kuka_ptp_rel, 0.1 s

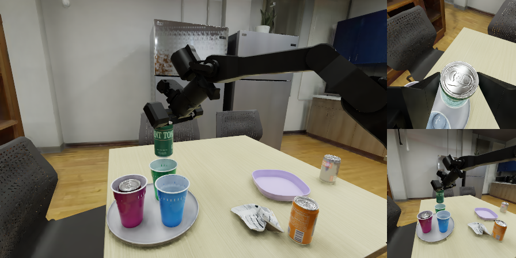R joints 27 130 125 -35 0 0, 554 284 257, 68 35 -64, 46 -89 0, 54. Camera 19 425 393, 88 -39 -26, -40 -92 3

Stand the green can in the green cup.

PTP_REL {A1 -0.01, A2 -0.04, A3 -1.30, A4 1.24, A5 0.00, A6 -0.01}
GRIP(48.1)
